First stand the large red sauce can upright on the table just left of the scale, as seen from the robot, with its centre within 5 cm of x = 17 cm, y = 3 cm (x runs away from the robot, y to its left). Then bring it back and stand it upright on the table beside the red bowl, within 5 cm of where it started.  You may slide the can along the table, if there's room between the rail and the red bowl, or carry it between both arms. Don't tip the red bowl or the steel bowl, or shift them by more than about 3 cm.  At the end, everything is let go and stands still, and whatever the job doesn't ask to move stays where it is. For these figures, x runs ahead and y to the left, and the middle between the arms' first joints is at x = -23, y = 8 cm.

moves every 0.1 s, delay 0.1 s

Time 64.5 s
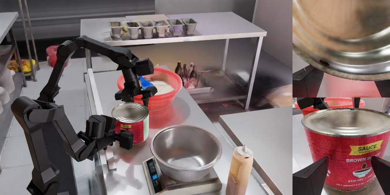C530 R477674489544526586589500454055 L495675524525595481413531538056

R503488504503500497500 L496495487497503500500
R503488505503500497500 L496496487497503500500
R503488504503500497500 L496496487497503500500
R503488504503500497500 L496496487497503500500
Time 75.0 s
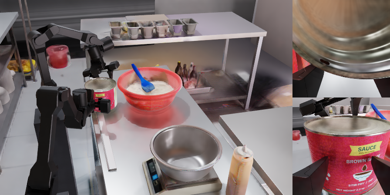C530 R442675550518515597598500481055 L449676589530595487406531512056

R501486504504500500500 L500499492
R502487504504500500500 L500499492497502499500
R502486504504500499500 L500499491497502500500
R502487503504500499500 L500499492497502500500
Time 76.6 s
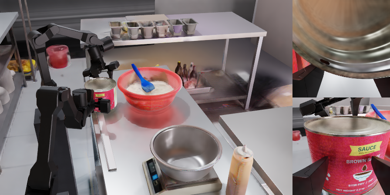C530 R442675550518514597598500481055 L449676589529595487406531512056

R502486503504501499500 L500499492
R502487503504501499500 L500499492
R501486504504500500500 L500499492
R502486504504500500500 L500499492
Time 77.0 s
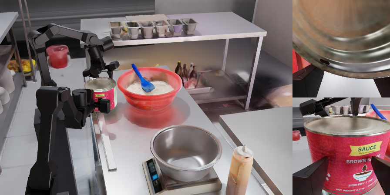C530 R442675550518514597598500481055 L449675589529595487406531512056

R502486503504500499500 L500499492
R501486503504500499500 L500499492
R502486503504501499500 L500500491
R502486504504501500500 L500499492
R501486505504500500500 L500499493
R500485508504501500500 L500499495
R500485510504501499500 L499499498497502499500
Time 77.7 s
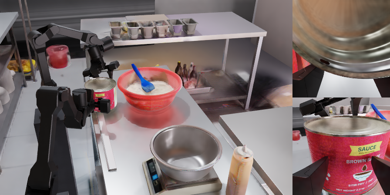C530 R442674551519515597598500481055 L449676589529595487406531512056

R499485514505501499500 L497499502497502499500
R498485517505502500500 L497499504497502500500
R499486513504502500500 L498499501497502500500
R499485513504501500500 L499500501497502500500
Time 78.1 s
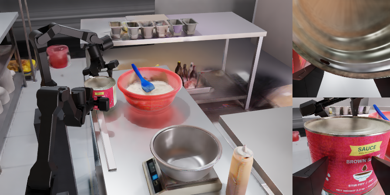C530 R440674555520514597598500480055 L448675593529595487406531513056

R499485515505501499500 L499500503497503500500
R500485515505502500500 L499499504497503500500
R499485516504502500500 L500499504497503499500
R501485517504502500500 L499500505497502500500
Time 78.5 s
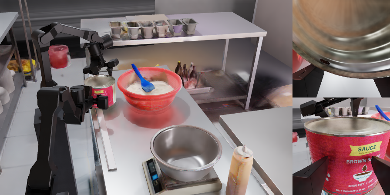C530 R439674560522513597598500478055 L448676598529595486406531515056

R501485516504502500500 L499499504497502500500
R501484516505502499500 L500499504497502500500
R502485517505502499500 L501499505497503500500
R502484516505501500500 L501499504497502500500
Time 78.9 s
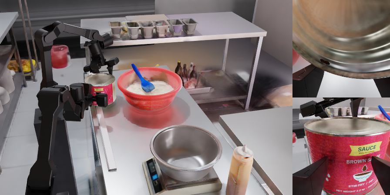C530 R439674566523512596597500476055 L448676603529595485406531516056

R502484516504502500500 L502499504497503499500
R502485517504502500500 L502499505497503499500
R502484515504502500500 L502499504497502500500
R503484515505501500500 L502499503497502500500
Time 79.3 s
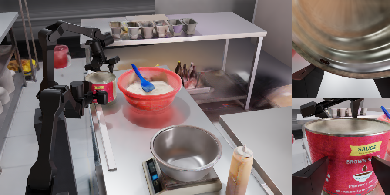C530 R438675571525512596597500475055 L448676609529595485407531518056

R504484516505502500500 L503499505497502500500
R504484515504502500500 L503499504497503500500
R504484515504502500500 L503499504497502500500
R506484516504502500500 L504499504497502500500
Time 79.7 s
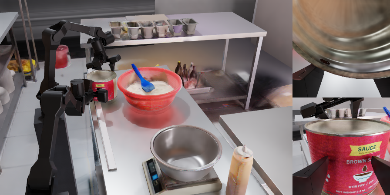C530 R439674576527512596596500473055 L449676614528595484407531519056

R506485515504501499500 L504499504497502500500
R506483514505501499500 L504499504497502500500
R506483515505502500500 L505499505497503500500
R506485514504502500500 L504499504497502500500
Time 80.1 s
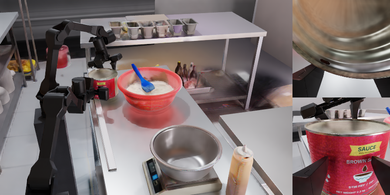C530 R440674582528511595596500472055 L451676619528595483407531520056

R507485514504502500500 L505498504498502500500
R507485515504502500500 L506498504498502500500
R507484514504502500500 L506498503497502500500
R508484513504502499500 L506498503497502500500
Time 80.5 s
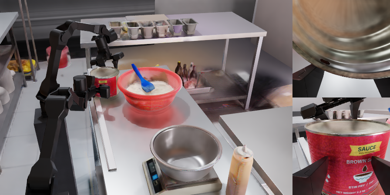C530 R441675587530510595595500469055 L453676624528595483408531522056

R509483514504502499500 L507498505497502500500
R508484513504501500500 L507498503498502500500
R509484512504501500500 L508498503498502500500
R511484513504502500500 L509498503498503500500
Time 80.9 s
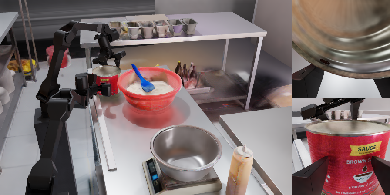C530 R443675592532510594595500468055 L456676628527595482408531523056

R510484512504502499500 L508498502497503500500
R510484511504502499500 L508498502497502500500
R511483512504502499500 L509498503497502500500
R509484508504501500500 L507498499
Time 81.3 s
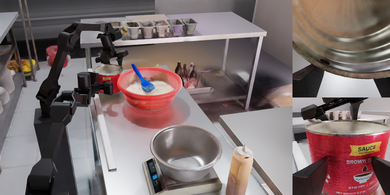C530 R446675596534509594594500466055 L459677633527595481408531525056

R508485505504501500500 L505498497
R508485505504501500500 L505498497
R508486505504501499500 L505501497
R507490503503501500500 L503503495
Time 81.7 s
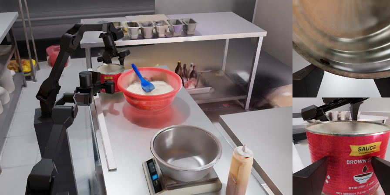C530 R447675598534509593594500465055 L460677635527594481409531526056

R506491502503501500500 L502505493
R505493501503501500500 L501505492
R505491501504501499500 L501506492
R505492501504500499500 L501506492
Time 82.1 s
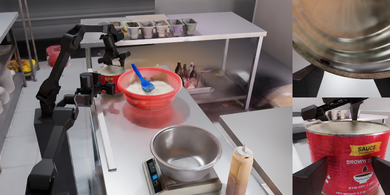C530 R447678599535509593594500465055 L461680635527594481409531526056

R505490501504500500500 L501505492
R505491501504501500500 L501505492
R505488501504501500500 L501503492
R505487501504501500500 L501503492
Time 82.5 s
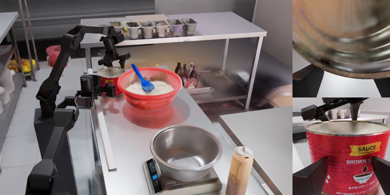C530 R447680599535508593594500465055 L461682635527594482409531526056

R505488501503500500500 L501504492497501500500
R504489500 L500504492497501500500
R505491500 L500504490497501501500
R504492500 L500503490497501501500
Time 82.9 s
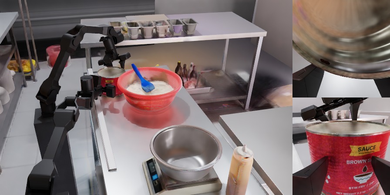C530 R447681599534508594594500465055 L461682635528594482409532526056

R505491500502501500500 L500504490496501501500
R505493500 L499504490496501501500
R504494500501501500500 L499504491496501501500
R504494500 L500504490496501501500
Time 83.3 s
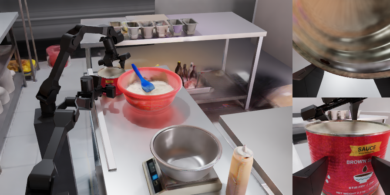C530 R447681599535508593594500465055 L461682635528594482409532527056

R505496499 L500503490497501501500
R505497499500500500500 L499505489496501502500
R505496500 L499505490496501502500
R504497500 L499505490496501502500
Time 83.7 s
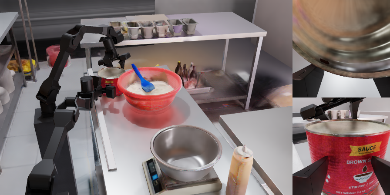C530 R448681599534508594594500465055 L461682635528594482409532527056

R505498500 L500505489496501502500
R503498500500501500500 L499505490496500502500
R505496500 L499505489496500502500
R504497499 L499505490496501501500
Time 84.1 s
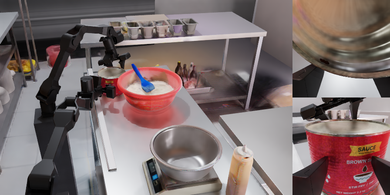C530 R447681599535508593594500465055 L461682635528594483409532527056

R503497499 L499505490496501501500
R504498499 L500504490496501501500
R503497500 L499504491496501502500
R503497500 L500504490496501502500
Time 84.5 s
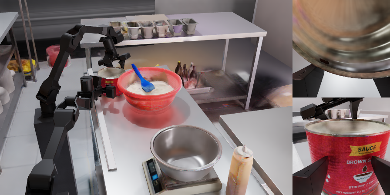C530 R447681599535509593594500465055 L461682635528594482409533527056

R505497500 L499504490496500502500
R503497500 L499505490496501502500
R503497500 L499505490496501502500
R505497500 L500504491496501501500
R503497500 L500504490496501501500
R503496500 L499505490496500502500
R503497500 L499505490496500502500
R504496500 L499505490496501502500
R503497500 L500504490496501501500
R503497500 L500504490496500501500
R504497500 L499505489496501502500
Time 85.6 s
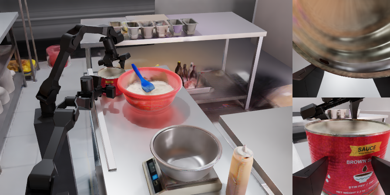C530 R447681599535509593594500465055 L461682635528594482409532527056

R503497500 L499505490496501502500
R503497500 L499505490496501502500
R503496499 L501503494496501502500
R503497498 L502502498496500502500
R502497496 L502501502496500502500
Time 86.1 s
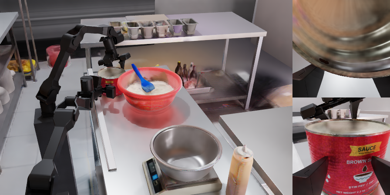C530 R448681598534509593594500465055 L461682635527594480409531527056

R502497494 L503500505497500501500
R499496490 L503495507
R497497487 L502491509500501499500
R497498487 L500490509
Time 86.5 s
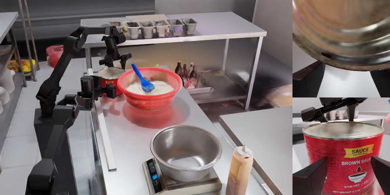C530 R448679595535508593593500464055 L462682636525594476408531525056

R497497487500500500515 L499489508502500498515
R497495487500500500515 L498488507503500498515
R497496486500500500507 L498486507503500497507
R497496487 L498486507502500497500
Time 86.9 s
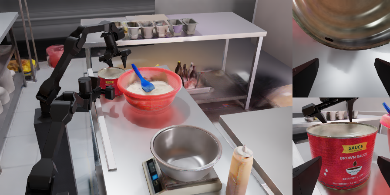C530 R447678589535508593594500465069 L461677640528594479410533527070

R497496487 L497486506502500498500
R497496487500500500511 L496486505502500498510
R497495487501500500511 L496487505502500497510
R497496488500500500505 L496486505503500497505
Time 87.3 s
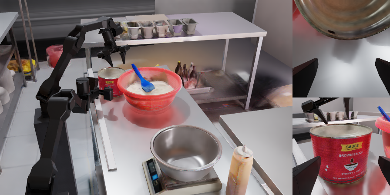C530 R446676585535508593594500465079 L460672641530593480410535527078

R497495488 L496487505503500497500
R497496489 L497487504503500497500
R497498490 L497488503502500497500
R498497493 L498490502
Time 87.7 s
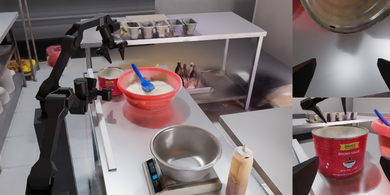C530 R445674580535508593594500465079 L459667643535592484412538529080

R498496494 L497492502502500498500
R499498493 L497492502
R499499493 L497493502502500498500
R498499494 L498492502
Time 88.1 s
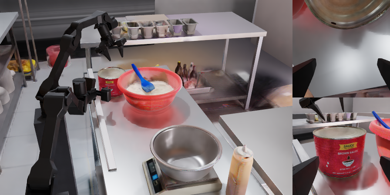C530 R444673577535508593594500465079 L457663644537592486413539529080

R498498495 L498494501501500499500
R499497496 L498494502
R498498496 L498495501501500499500
R499498496 L498494501
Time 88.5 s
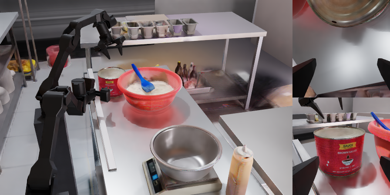C530 R444672576535508593594500465079 L457661645538592488413540530080

R499499496 L498495501501500498500
R499498497 L499495501
R499498497 L498496501
R500499497 L499496501501500499500
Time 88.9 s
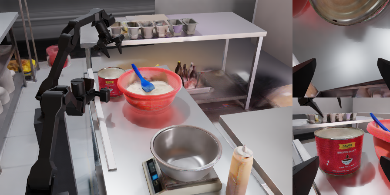C530 R443672574535507593594500465079 L456659645540591489414541530080

R500499497 L498496501
R499498497 L499496501502500499500
R500498497 L499495501
R499498497 L498495502501500499500
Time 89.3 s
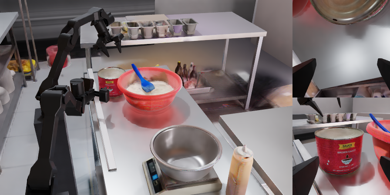C530 R443671573535507593594500465079 L456658646541591490415542531080

R499499497 L498496502501500499500
R499499498 L498497501
hold
hold
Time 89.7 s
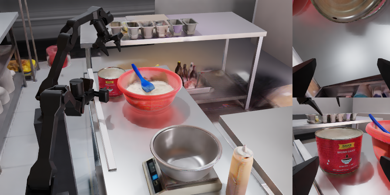C530 R443671572535507593594500465079 L455657646541591491415542531080

hold
hold
hold
hold
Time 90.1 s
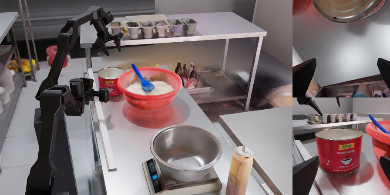C530 R443671572535507593594500465079 L455657646542591491415542531080

hold
hold
hold
hold
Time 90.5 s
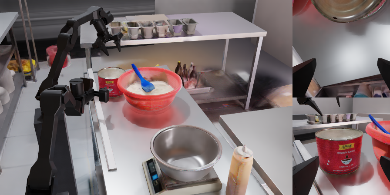C530 R443671572535507593594501465079 L455657646542591491415542531080

hold
hold
hold
hold
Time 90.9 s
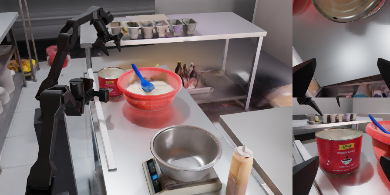C530 R443671572535507593594501465079 L455657646542591491415542531080

done
